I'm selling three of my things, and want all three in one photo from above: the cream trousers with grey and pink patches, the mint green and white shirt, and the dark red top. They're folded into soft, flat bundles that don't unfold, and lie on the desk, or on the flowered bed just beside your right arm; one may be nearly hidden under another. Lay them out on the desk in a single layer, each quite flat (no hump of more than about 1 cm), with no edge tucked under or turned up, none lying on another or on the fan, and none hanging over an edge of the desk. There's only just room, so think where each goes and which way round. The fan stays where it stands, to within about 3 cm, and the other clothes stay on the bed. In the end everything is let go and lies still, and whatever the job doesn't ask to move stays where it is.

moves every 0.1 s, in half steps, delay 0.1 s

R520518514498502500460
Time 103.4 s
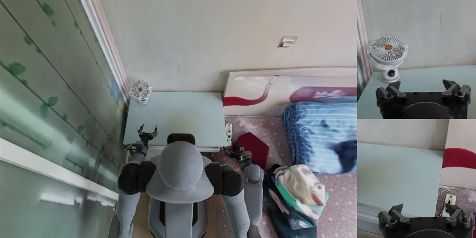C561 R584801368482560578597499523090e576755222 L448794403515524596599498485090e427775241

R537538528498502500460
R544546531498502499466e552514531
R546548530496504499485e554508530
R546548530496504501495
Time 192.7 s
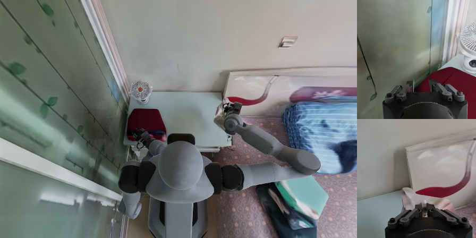C561 R585761421524561576595501469010e637709306 L419795394437544564572501570032e431791269

R426500515500480500492
R457500510500488500492
R457500508500488500492
R441502510500484500492
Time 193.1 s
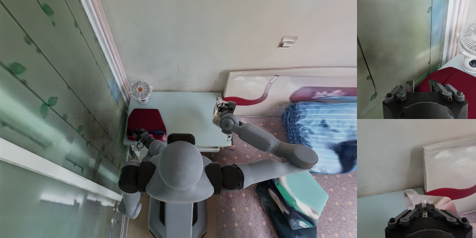C561 R574761423515561578598501480010e636708313 L419795394437544564572501570032e431791269

R427502513500480500492
R429504511500480500492
R430504508500480500492
R432504508500480498492
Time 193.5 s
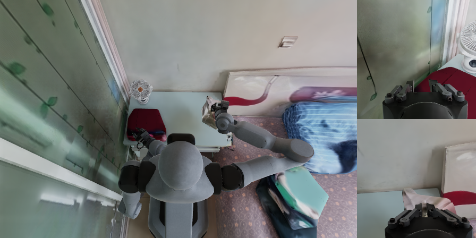C561 R558761426503561579600501496010e634708321 L419795394437544564572501570032e431791269

R432504506500480498492
R431504502500480500492
R433504501500480500492
R432504498500480500492
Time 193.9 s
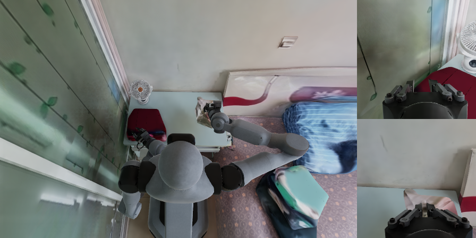C561 R543762426491561579599501511010e631708328 L419795394437544564572501570032e431791269

R431504496500480500492
R433504495500480500492
R433504493500480500492
R432504491498480500492e481488533
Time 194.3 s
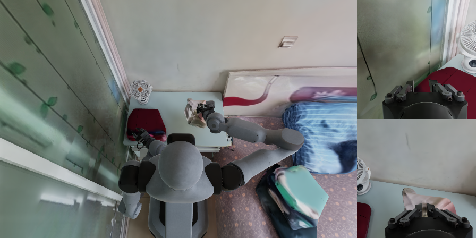C561 R528762425479560577597501525010e628707334 L419795394437544564572501570032e431791269

R433504493498480500492e481486533
R435500495500480498492
R433502493501478498492
R437500494502480500492
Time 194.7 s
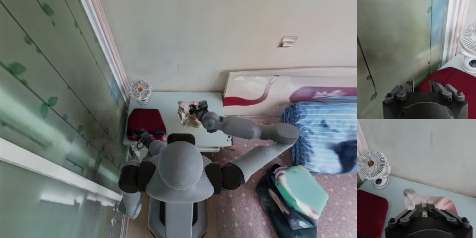C561 R515763423469561573592501538010e624706340 L419795394437544564572501570032e431791269

R439504494500484500492
R433504493498486500492
R458502497498492500492
R465500498500494500492
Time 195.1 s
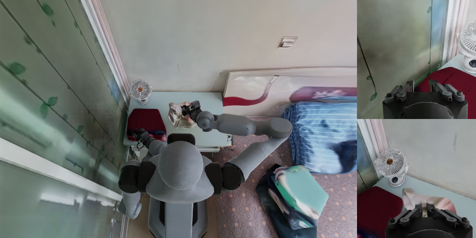C561 R501763421460561569587501549010e618706348 L419795394437544564572501570032e431791269

R452500497500492500492
R444506497500490500492
R451512503500490502492
R477536516
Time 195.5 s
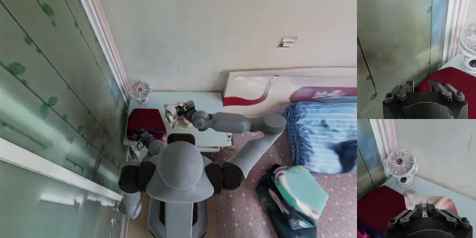C561 R491765420455561566583501556010e614707353 L419795394437544564572501570032e431791269

R503558528
R509544521
R513538528e495502505
R516544541500500498492e495502505
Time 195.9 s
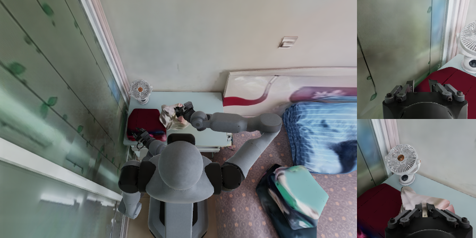C561 R491773424454560565582501557010e612710355 L419795394437544564572501570032e431791269

R521538536
R520526542
R521526555
R528526559498504499492
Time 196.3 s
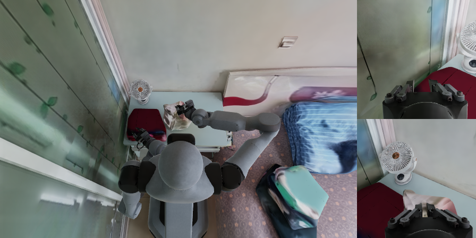C561 R494779434455561565582500557010e612710356 L419795394437544564572501570032e431791269

R528530557
R526534558498500499492e488492511
R528534557e488490511
R530536557497502497492
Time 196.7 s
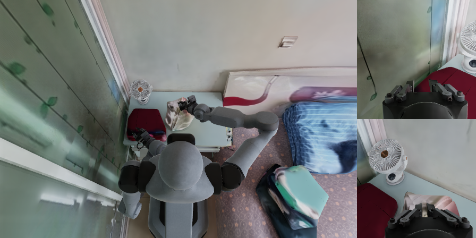C561 R498785443455562564582501557010e610711357 L419795394437544564572501570032e431791269

R526538560
R528542559
R528546557498502499492
R527550555
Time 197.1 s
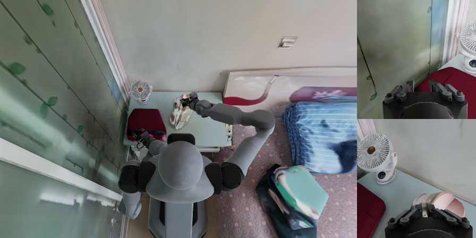C561 R503792456456563564582501557010e606712361 L419795394437544564572501570032e431791269

R529550553497502497492e474502520
R528556549495504497492e470500521
R526556547
R526552549
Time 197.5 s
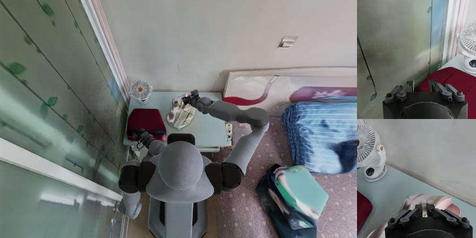C561 R506802466456565563583501556010e600714365 L419795394437544564572501570032e431791269

R527556547497502497492
R528558549e462512523
R527552545e462508521
R528546541497502497492
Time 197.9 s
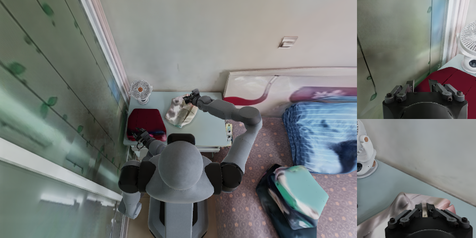C561 R510813474457566562582501557010e594718369 L419795394437544564572501570032e431791269

R525538535
R521532530
R518528525
R514518515e480494511
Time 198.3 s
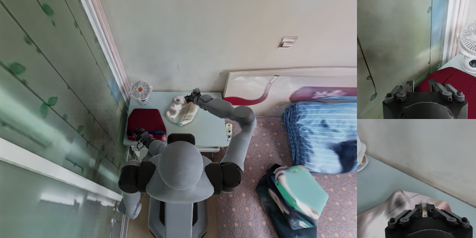C561 R512819479458567561583501556010e589720371 L419795394437544564572501570032e431791269

R514510515e480488511
R517506519
R517506519
R514508515
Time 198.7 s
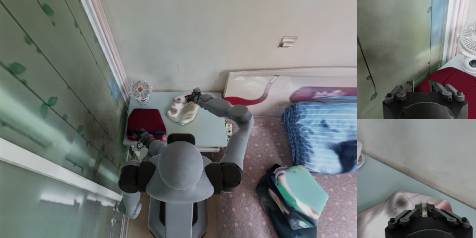C561 R513821483458567561583501556010e585720373 L419795394437544564572501570032e431791269

R511510512
R511508512e483492508
R513508511e481490508
R513504511
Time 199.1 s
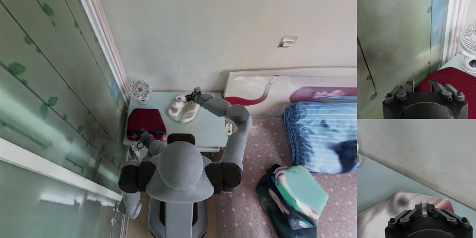C561 R514822484457567561583501556010e583720374 L419795394437544564572501570032e431791269

R512500509
R509500504
R507502503
R505502503
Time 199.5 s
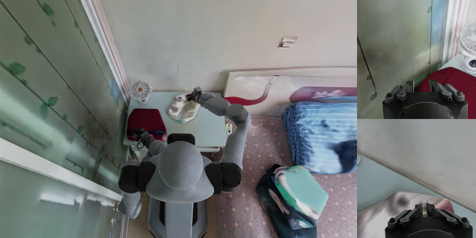C561 R515822485458567561583501556010e582720374 L419795394437544564572501570032e431791269

R504500501
hold
hold
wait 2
R492502508500512500492
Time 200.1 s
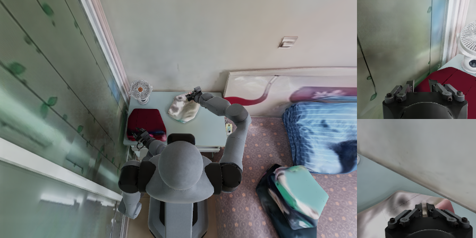C561 R515822485458567561583501556010e581720374 L419795394437544564572501570032e431791269

R479500517500522500492
R458500514498522500492
R453500511499522502492
R454500513500522502492
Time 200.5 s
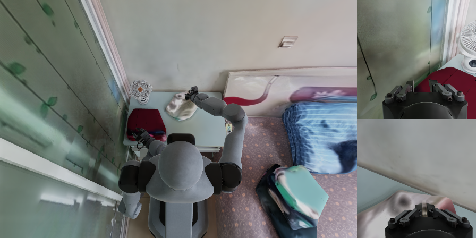C561 R513822489469568567591500542010e577721376 L419795394437544564572501570032e431791269

R458500512500520502492
R463500509500514502492
R471500507500510502492
R477500505500508502492e469500507
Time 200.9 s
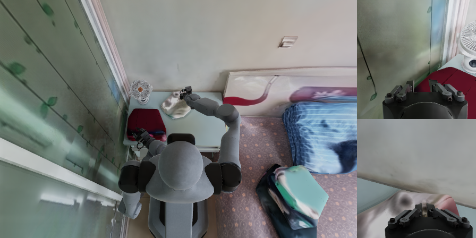C561 R506823491478567570595500530010e570724377 L419795394437544564572501570032e431791269

R476498504500506502492e471498507
R481498505500504500492
R482500504500504500492
R484502504500506500492
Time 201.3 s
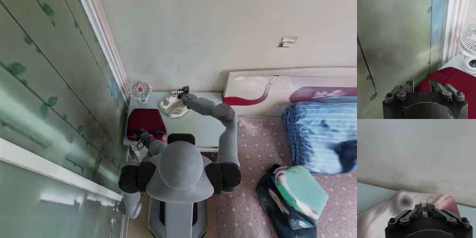C561 R503822493482567572597500525010e565724378 L419795394437544564572501570032e431791269

R482502500
R482500500500504502492
R488500501
R489500498
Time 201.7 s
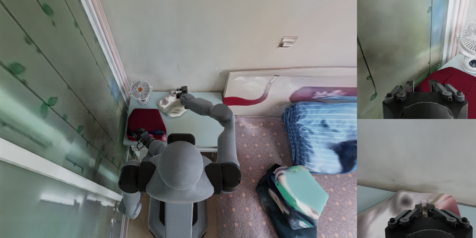C561 R501823493484567572598500522010e563725378 L419795394437544564572501570032e431791269

R492500500
R492500500
R491500498
R491500498
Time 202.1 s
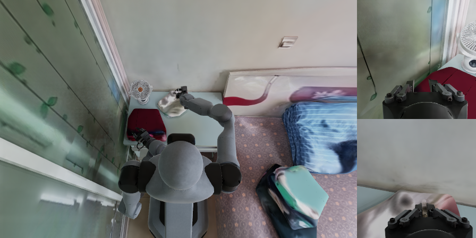C561 R501823493484567572598500521010e562725378 L419795394437544564572501570032e431791269

R493500497
R496500499
hold
hold
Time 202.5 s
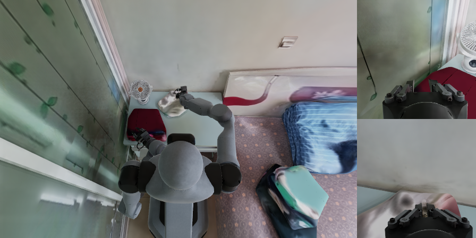C561 R501823493484567572598501521010e563726378 L419795394437544564572501570032e431791269

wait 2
R501506494
R503510487
R504510489498500499524
R505506495498500499524
R504502499500500498519
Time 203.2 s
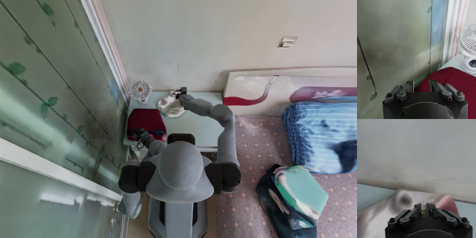C561 R500824491483567572598501522027e563726378 L419795394437544564572501570032e431791269

R506502501500500498506
R506500501
R506500501
R504500501
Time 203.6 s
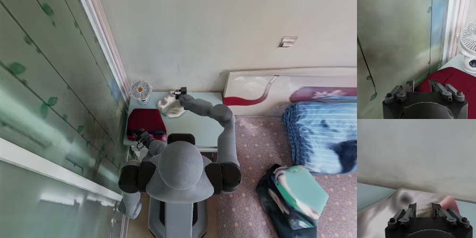C561 R500824491483568572598501522032e564724378 L419795394437544564572501570032e431791269

R506462492
R508424484
R520416473500502502513
R534432459500504502513
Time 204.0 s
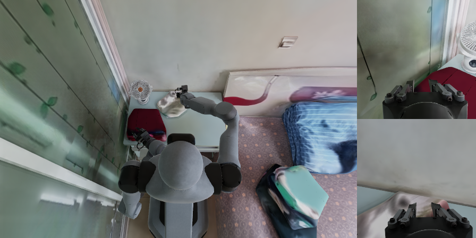C561 R503813489485568572598500521036e571718378 L419795394437544564572501570032e431791269

R547464454498506500509
R549480456499506502500
R552488457499506502500
R536492471
